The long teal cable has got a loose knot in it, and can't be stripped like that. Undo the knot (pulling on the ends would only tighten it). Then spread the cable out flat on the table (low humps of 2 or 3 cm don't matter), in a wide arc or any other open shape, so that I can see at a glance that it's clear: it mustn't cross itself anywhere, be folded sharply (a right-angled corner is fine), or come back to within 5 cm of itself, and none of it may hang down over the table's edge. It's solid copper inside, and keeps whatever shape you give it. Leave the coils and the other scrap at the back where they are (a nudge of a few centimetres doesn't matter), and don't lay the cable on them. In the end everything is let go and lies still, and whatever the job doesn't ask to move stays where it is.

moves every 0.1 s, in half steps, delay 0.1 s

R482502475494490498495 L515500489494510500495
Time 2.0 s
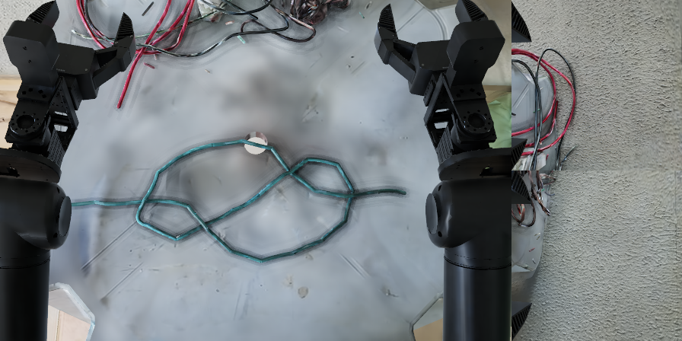C576 R556684358489525596599500511094e564681215 L443689356517529594598501482095e426683215

R464504451488482497495 L530500476488520503495
R462502447488482497500 L530494476488522505500e443486510
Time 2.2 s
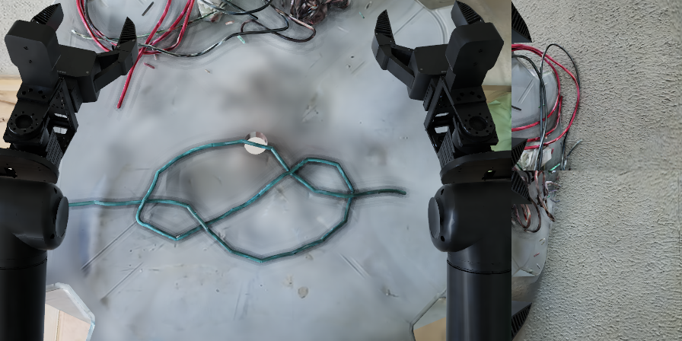C576 R552684353483530594598500518092e566681213 L446690354523534591597501475092e423682215

R458502447488480497493e559486481 L532494475488522505493e439484515
R457502443486478497494e567484485 L530496476489522507494
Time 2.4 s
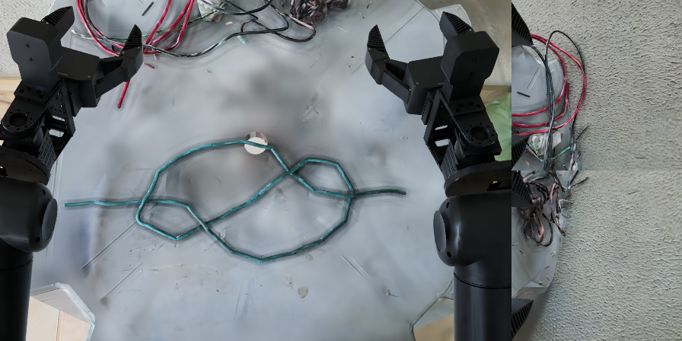C576 R547685347476534591597501525089e571680211 L449691351530539587595501468090e418680216

R466502446487480493500 L534494477490522505500
R458502445488480495493 L532494477490522505493
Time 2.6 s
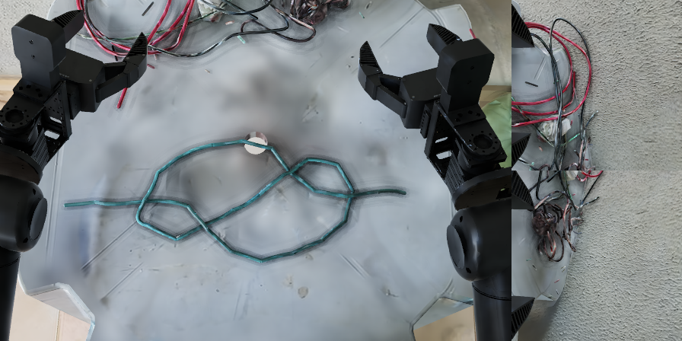C576 R544685342471540587595500532085e576679210 L452690348536543583592501460086e414679218

R455504441486478495494 L534494473489524507494
R460502447487480493500 L530494476489522507500
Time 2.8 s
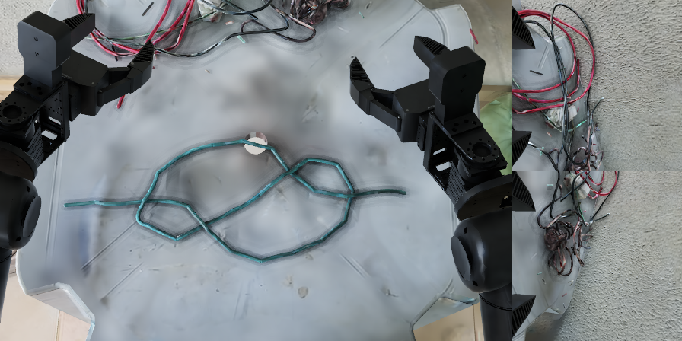C576 R539686335465545582592501539082e579678209 L456691345542548577588500452082e411678220

R462502449489480493493 L532494477490522507493
R457502443487478493495 L534496475490522507494
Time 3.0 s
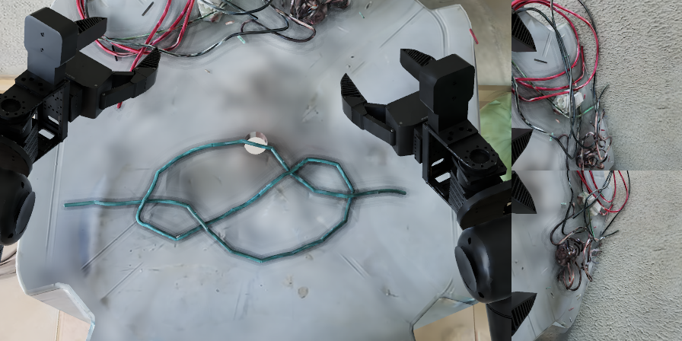C576 R535686330460549577589500546079e581677209 L459691343547552572584500445079e408676223

R462502447489480493500 L532494475490522507500
R460498449491480493493 L532494475491522509493
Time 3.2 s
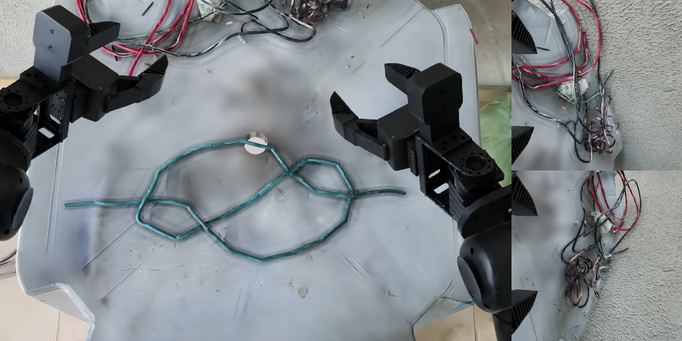C576 R531687324456554572585500552076e584676210 L463691340551556565579500439076e405674226

R457502443487478491494 L532496475491522511494
R460500447489480491495 L532496475491522509500
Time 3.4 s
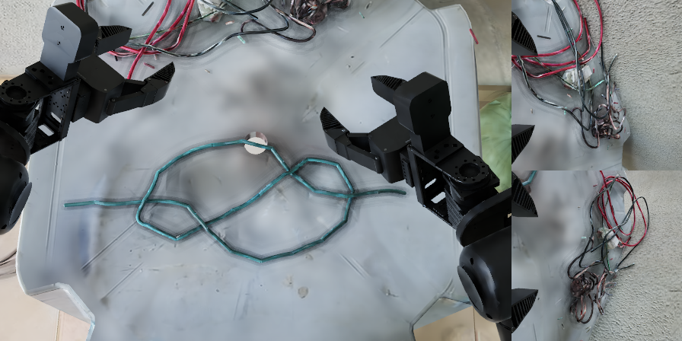C576 R527688318452559565581500559072e586675211 L466691337554560559574500432072e403672230

R460498449491480491493 L532494475493522511493
R455502443489478491494e524484528 L534496475493524511495
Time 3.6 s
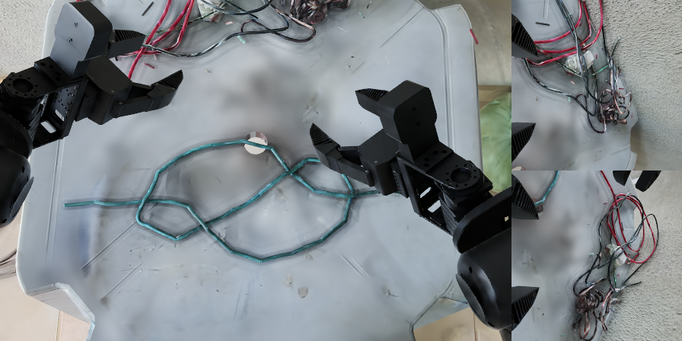C576 R523688312450563560577500564069e587674214 L469691334556564553568500427069e401669234

R460500449491480491500e520486531 L534496475493524509500
R468502450493480489493 L528498476493522511493
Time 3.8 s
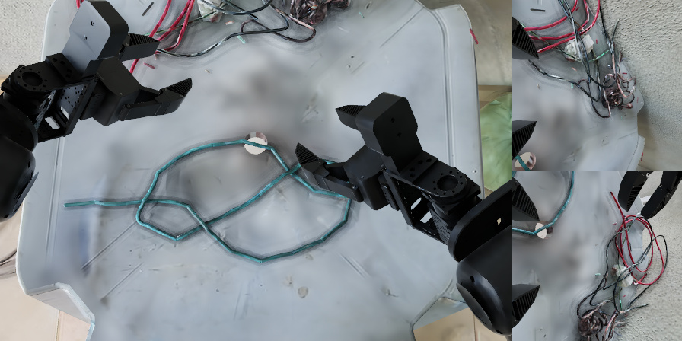C576 R518688307448567553572500570066e589673217 L473690331559567545561500421066e399666237

R460502445491478489494 L530500474491522513494
R460502447491480491500 L530498476493522513495e486460547
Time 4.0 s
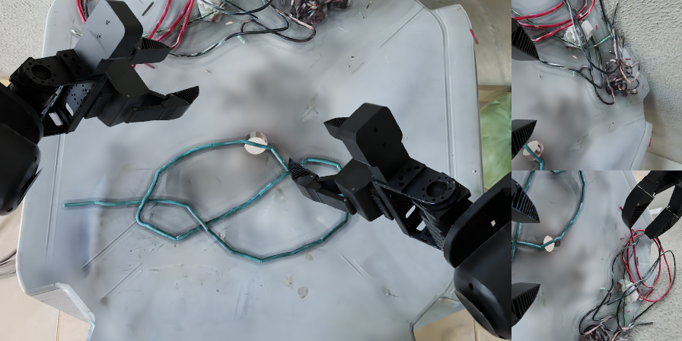C576 R513688300445570547565501576062e591670221 L476690328559571538555500416062e398663242

R470502452493480487493e543450569 L530498478495522512493e488458547
R466504448493478485495e532452574 L526500478495522514494
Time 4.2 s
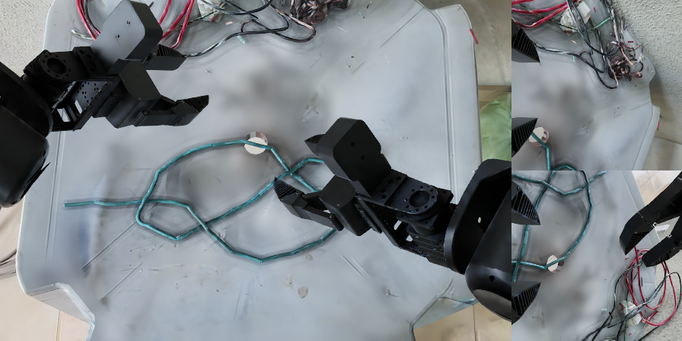C576 R509689294445573540560501580059e595666228 L479690325559574532548500412060e397659246

R468504454493480487500 L528500476495522512500
R466506454493480489493 L528498478495522512493
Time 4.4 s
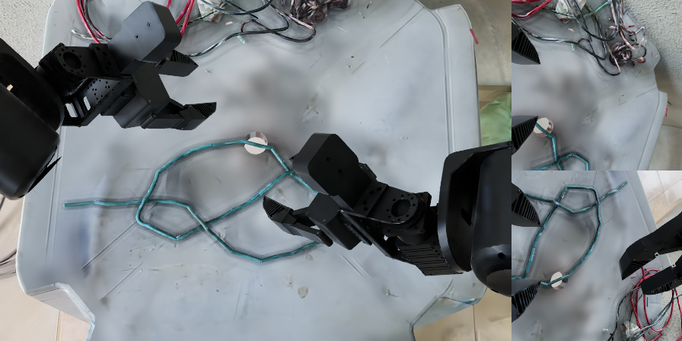C576 R506689289446577534553500585056e596662234 L483690322558577525540500408056e396656251

R462506451493480487494 L526498478495522514494
R464504453493482489495e495462565 L527498480497520512500
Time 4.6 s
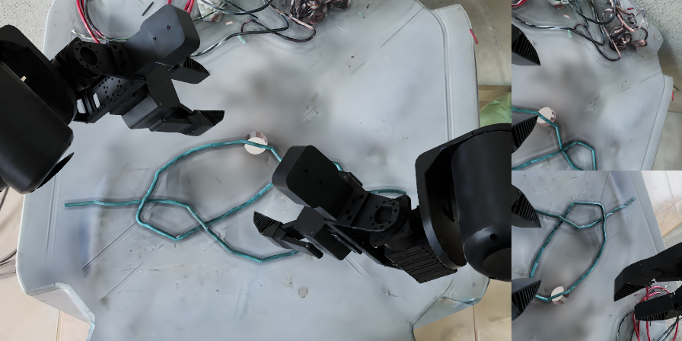C576 R502689283447580528547500588052e596660241 L486691319556581519532499405052e397652255

R478504476497488492500e509462543 L517498489499512508500
R488506479499490492494 L513500491500510506494
